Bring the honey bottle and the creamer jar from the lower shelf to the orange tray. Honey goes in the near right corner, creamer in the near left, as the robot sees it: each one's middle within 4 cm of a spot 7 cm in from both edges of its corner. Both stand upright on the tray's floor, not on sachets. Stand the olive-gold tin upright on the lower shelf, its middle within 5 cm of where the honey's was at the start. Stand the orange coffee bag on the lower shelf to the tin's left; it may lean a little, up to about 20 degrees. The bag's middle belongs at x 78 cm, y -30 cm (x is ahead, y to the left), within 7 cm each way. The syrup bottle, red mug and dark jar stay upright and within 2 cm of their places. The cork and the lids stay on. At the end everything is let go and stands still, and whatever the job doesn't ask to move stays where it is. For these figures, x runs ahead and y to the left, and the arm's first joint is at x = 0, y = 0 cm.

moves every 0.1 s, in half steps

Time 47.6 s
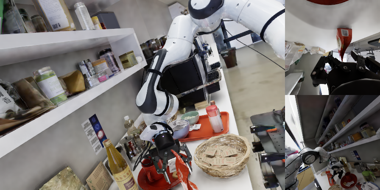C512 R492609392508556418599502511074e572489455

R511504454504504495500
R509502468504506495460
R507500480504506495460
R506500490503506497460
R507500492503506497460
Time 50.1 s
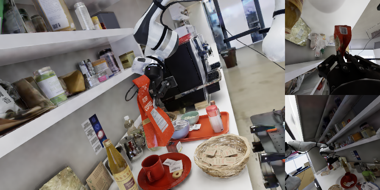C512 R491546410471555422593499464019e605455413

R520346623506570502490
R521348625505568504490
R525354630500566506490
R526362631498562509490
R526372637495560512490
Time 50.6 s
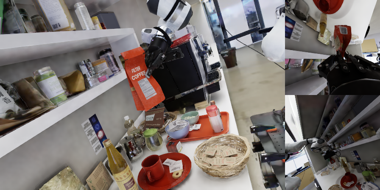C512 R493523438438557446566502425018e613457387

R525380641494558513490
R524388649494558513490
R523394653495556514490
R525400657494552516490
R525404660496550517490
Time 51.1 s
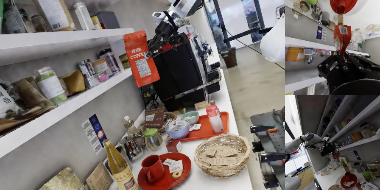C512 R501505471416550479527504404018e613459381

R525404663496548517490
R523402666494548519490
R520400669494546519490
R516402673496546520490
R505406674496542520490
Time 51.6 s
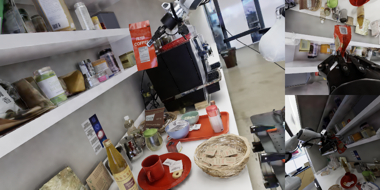C512 R510493503410542511490505401018e610458385

R495410673494540519490
R460424656496528517490
R430436641495520514490
R403450614495508514490
R392458597495500512490
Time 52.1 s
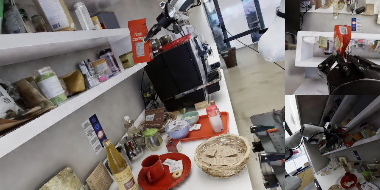C512 R506487526412537530469503405018e608455399

R398464578496494510490
R410464570498492509490
R434462554498492509490
R456462541499494507490
R472462529499494507490
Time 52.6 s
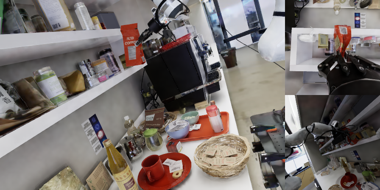C512 R495487534412536529469501405018e609455414

R480464520500494506490
R481464515500494506490
R483466514502494504490
R485470514499494504490
R491478511
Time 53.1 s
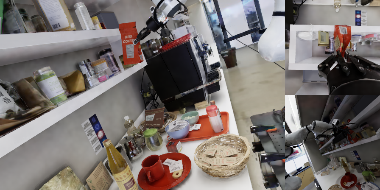C512 R494484536411535529470501405018e609455417

R495488506
R496496499
R498500496
R499502492
R501502493
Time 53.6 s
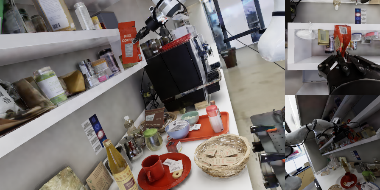C512 R492482537410534526472499404018e609455420

R502502494
R504500495
R505500497
R505500497
R505500497
R505502497
R504502498
R504504498
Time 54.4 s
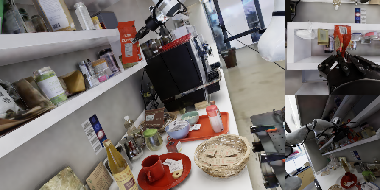C512 R492482537410534526472500404018e609455419

R504506498
R504506498
R503504497
R501502498
hold
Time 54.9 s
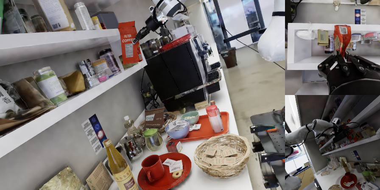C512 R493483536410534527472500404018e609455419

hold
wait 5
R493510502493498502490
R486520504486496504490
R485532505488496505490
R485540508492498503490
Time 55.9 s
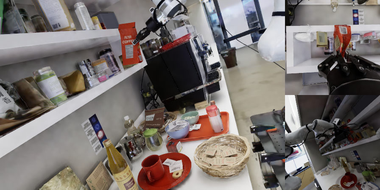C512 R493485536410535524472495404018e609455419

R485542511494498500490
R481538510
R474522509498498496490
R470510511501498493490
R461504514499500489490
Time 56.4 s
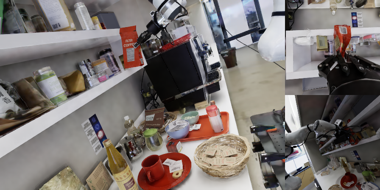C512 R492489536410538523473493404018e609455422

R455502519496500486490
R445498524495500485490
R438496528495500485490
R429494533495500488490
R420494537494500489490
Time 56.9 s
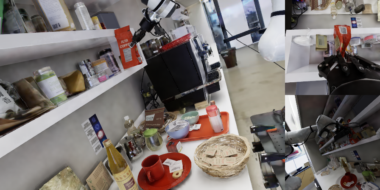C512 R486486537417551522471494404017e609457429

R415494540494498492490
R412492543495498493490
R415494546
R418494545497498500490
R428498540
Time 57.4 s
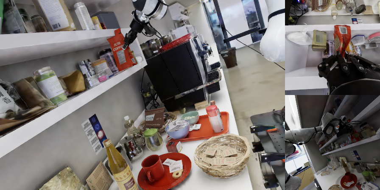C512 R477485541421557522470495405017e607461440

R434500536498496506490
R445502529498496506490
R455504524498496506490
R464502519
R471502518
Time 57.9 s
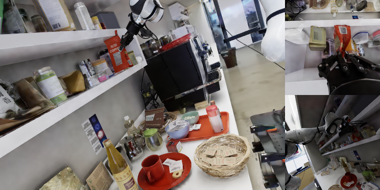C512 R470485544420557521470493405017e603465447

R475502513
R478502513
R478502513
R480502511
R481502510
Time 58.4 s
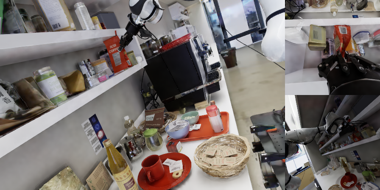C512 R469486545420557520471493405017e603466448

R486502509
R492500506
R497500503
hold
hold
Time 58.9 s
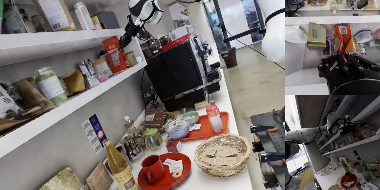C512 R467486546419556519472492404017e602467450

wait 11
R503502500
R503504500
R503504500
R503504500
hold
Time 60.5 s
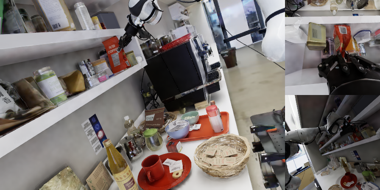C512 R467486545419556519472493404017e602467450

hold
hold
R502502501500500500540
R500502500500500500540
R500502500500500500540
R500502500500500500538
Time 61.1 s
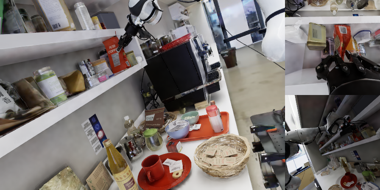C512 R467486545419556520472493404039e602467450

R518498495500500500529
R535494488500500500521
R558488479502500501512
R576482468
R593484457
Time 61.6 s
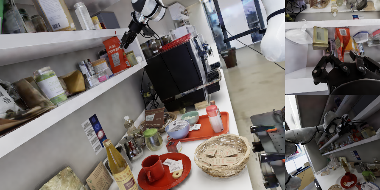C512 R475484545419555521470492405065e605463444

R607490447
R614496440
R616498437
R597500444
R577498451
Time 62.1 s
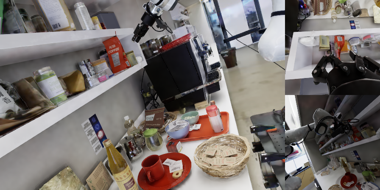C512 R495482538419555521470492405064e610456426

R546498463
R519496472
R503496479502494501500
R493494483502492501500
R492490488500492503500
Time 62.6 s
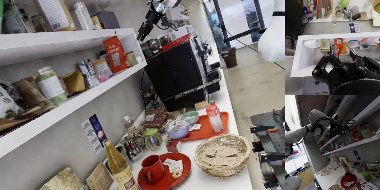C512 R500484535421557522468493405064e610455418

R491488489500492503500
R491486492500494503500
R491486495
R491488498
R493490499
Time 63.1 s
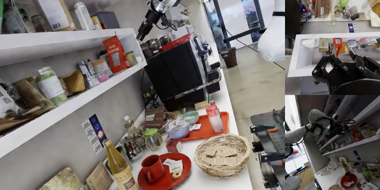C512 R500483534420556520471493405064e610455418

R493494502
R496498502
R497500503
R497500503
R497500503
R497500503
R497502503
hold
